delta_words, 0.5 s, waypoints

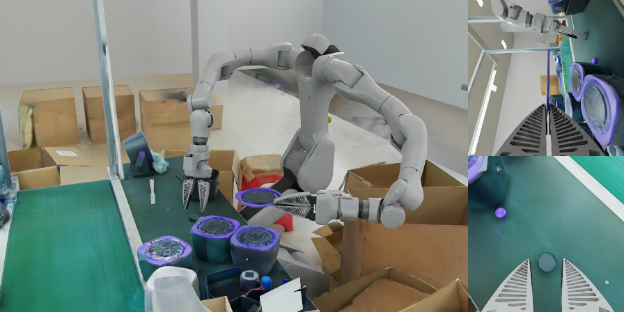R -151 803 1636, -9 96 -27, -94 1 34, 58. L 136 638 1324, -98 0 17, 0 100 0, 4. Camera 858, 0 34 94, 100 0 0

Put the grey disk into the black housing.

R left 1 down 32 tipaway 0 open 6 L right 0 close 4
